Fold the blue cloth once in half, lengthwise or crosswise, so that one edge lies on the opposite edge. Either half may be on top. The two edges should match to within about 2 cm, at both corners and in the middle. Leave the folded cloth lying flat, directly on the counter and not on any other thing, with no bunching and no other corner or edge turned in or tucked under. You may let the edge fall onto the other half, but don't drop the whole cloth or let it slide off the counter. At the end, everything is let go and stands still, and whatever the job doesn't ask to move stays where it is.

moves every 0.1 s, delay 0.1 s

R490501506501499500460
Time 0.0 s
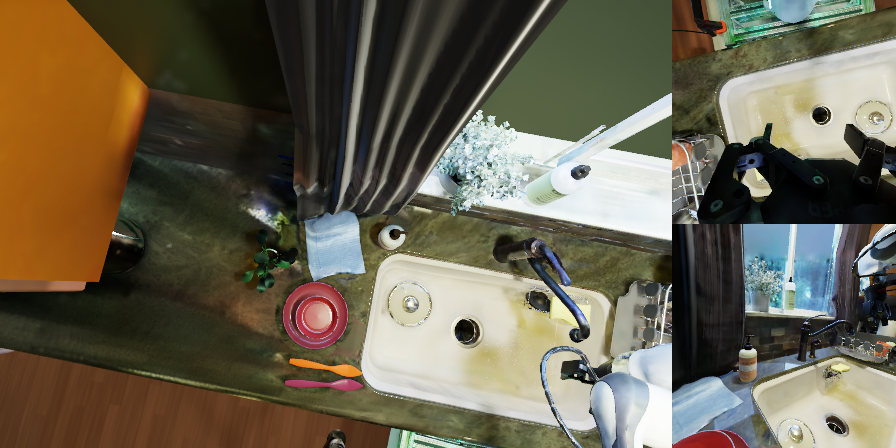C581 R643752196493596471409506541088e609659106

R481502512503497500460
R462504523506495500460
R447506533508493500460
R432507540510492500461
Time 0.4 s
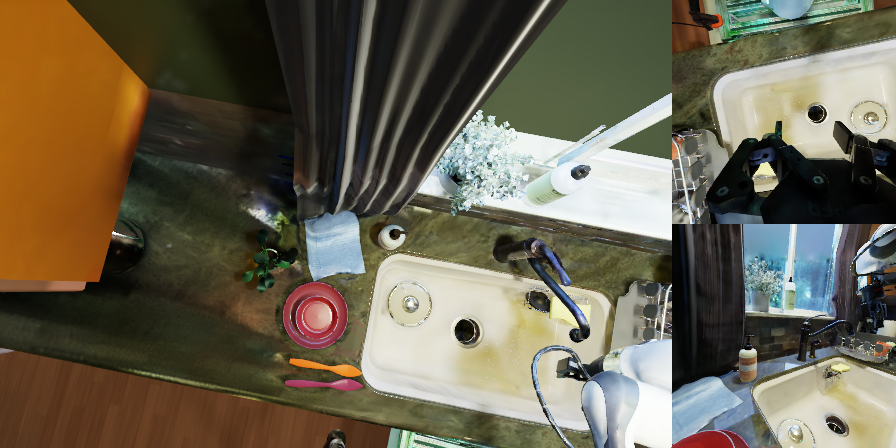C581 R638753199494596474407505537062e609659106

R424508545512491499470
R420510547512491500479
R419512548512491500489
R420514549512491501500
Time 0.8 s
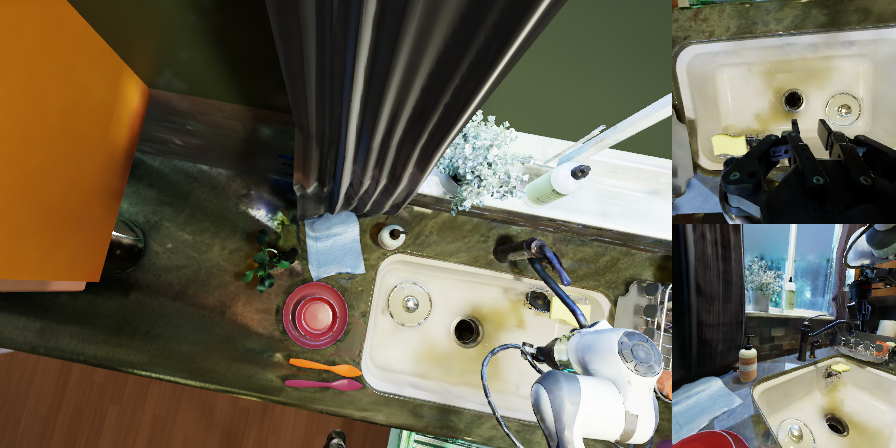C581 R615755212498599485404502526028e607659107

R421515550512491501500
R421515551511491501500
R421515553511491501500
R420515555511491501500
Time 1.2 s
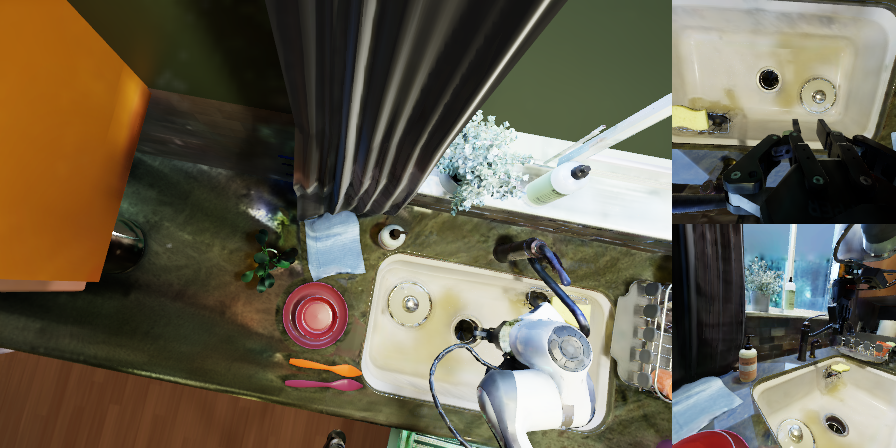C581 R592760225499600497401500514027e606659113

R420516556511491501500
R421519557511491500500
R422521558511490500500
R422523559511490500500
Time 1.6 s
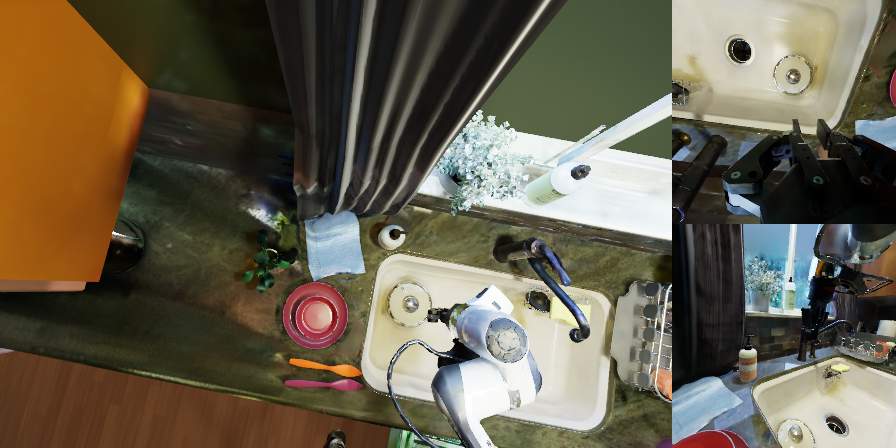C581 R568764238498600509400498503027e604661124

R421525559511490500500
R421528559511490500500
R420531559511490500500
R423533557510492501500
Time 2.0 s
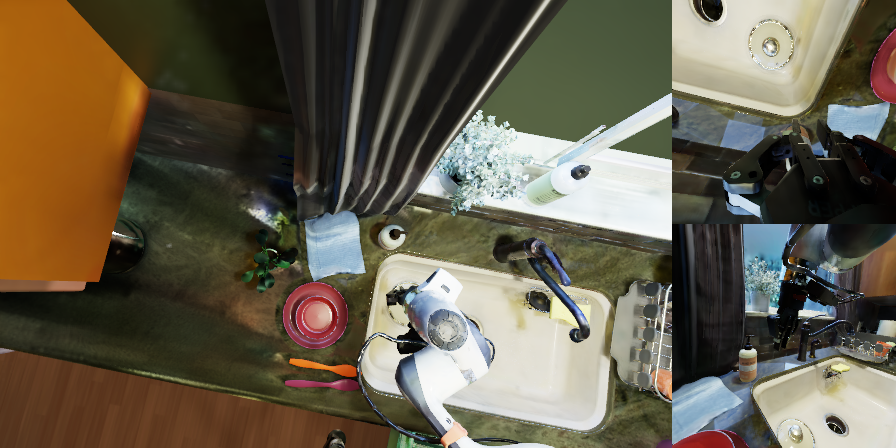C581 R545772252497598521400499491027e601665141

R427535555509493501500
R438533550506496501500
R447531546504498501500
R459524539
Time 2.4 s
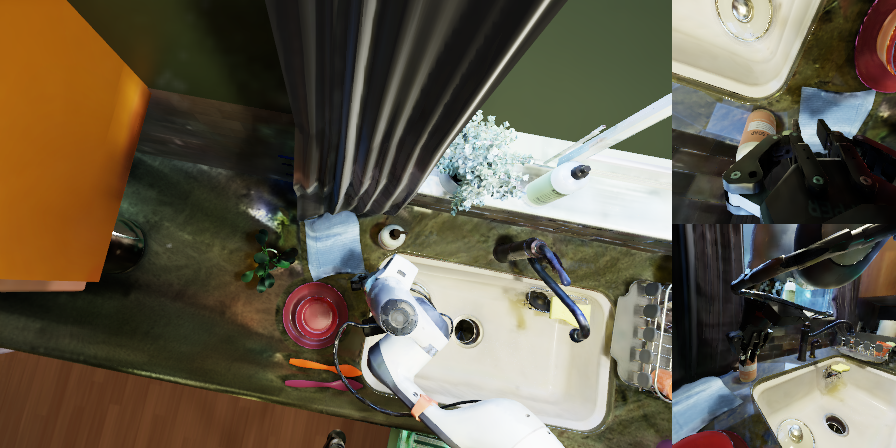C581 R525782263495596527402499482027e595675157

R468519534
R480511525
R489504518502502499500
R495499513502502498500
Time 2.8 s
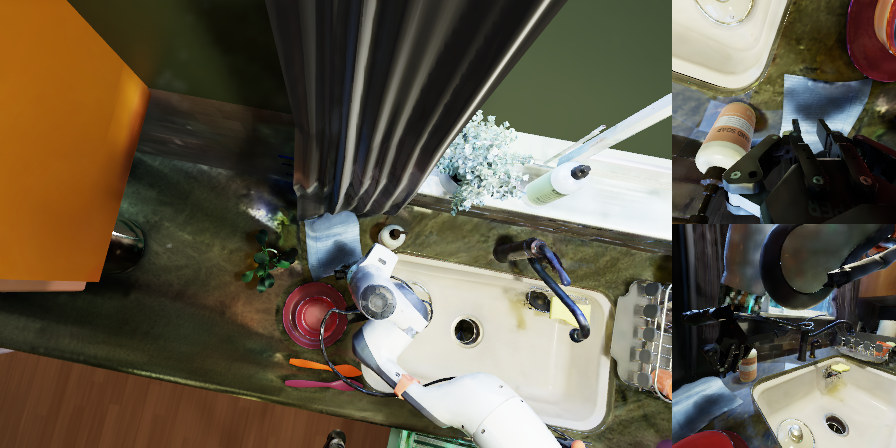C581 R516788269493596528402498481027e590683165

R499496510502502498500
R500496508501502498500
R501497507
R500499505
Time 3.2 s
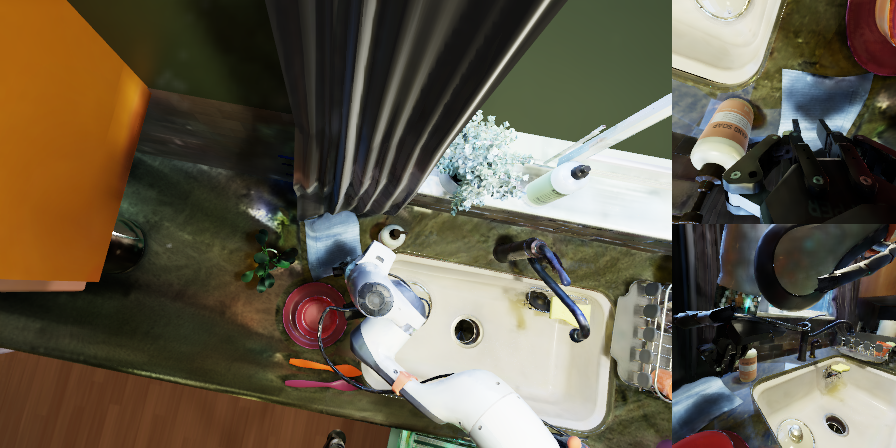C581 R515788271493595529402498482027e589684166

R500500504
R499501502
hold
hold
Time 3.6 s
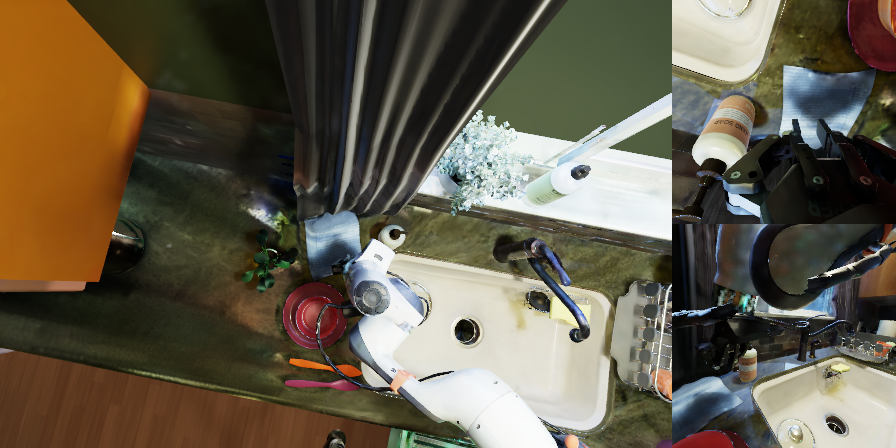C581 R515788272495595529401500483027e589685167

hold
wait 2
R505512506501500499500
R509525513502501498500
R510530516503501498500
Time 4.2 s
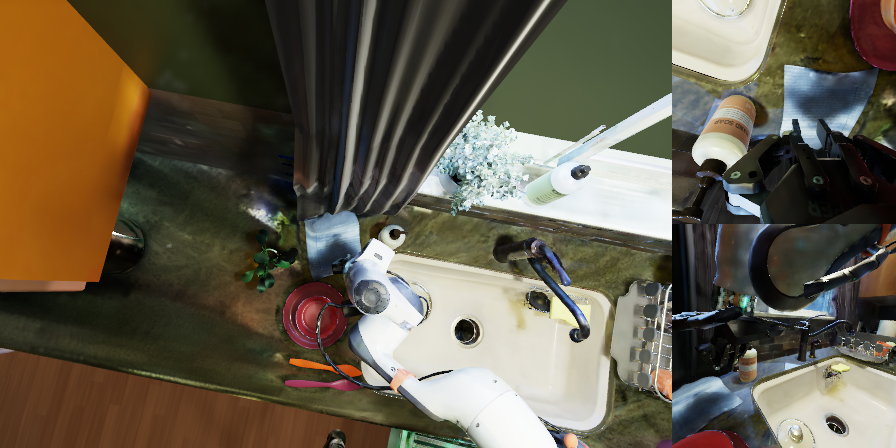C581 R516789273496595530401501483027e588686168

R507538519503502499500
R504538520504501500500
R501535519504501500500
R498524514503500501500
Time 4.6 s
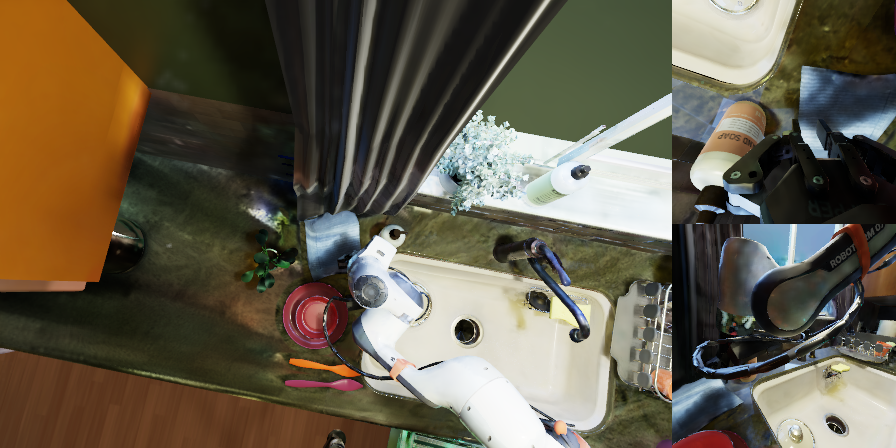C581 R521799277500595531401505485027e587690171

R496519511
R496515510502500502500
R497514509502500502500
R497514508502500502500
